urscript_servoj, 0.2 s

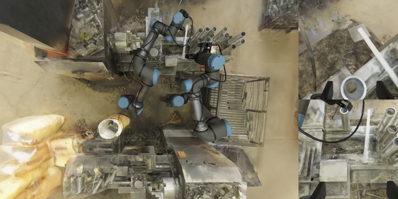R joints -72 -55 -111 -77 83 15, 380 -335 1344, 49 1 -87, 0 -100 -1, 87. L joints -118 -141 -46 -54 86 8, 754 -298 1113, 39 -31 -87, -61 -79 1, 66. Camera 64 28 2137, -4 -1 -100, -2 -100 1
servoj([-1.2651, -0.9531, -1.9340, -1.3447, 1.4501, 0.2703]) # right
rq_move(1) # right
servoj([-2.0623, -2.4692, -0.8059, -0.9429, 1.5034, 0.1404]) # left
rq_move(63) # left

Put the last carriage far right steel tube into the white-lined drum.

rq_move(0) # right
servoj([-2.0651, -2.4866, -0.7994, -0.9346, 1.5116, 0.1355]) # left
rq_move(62) # left
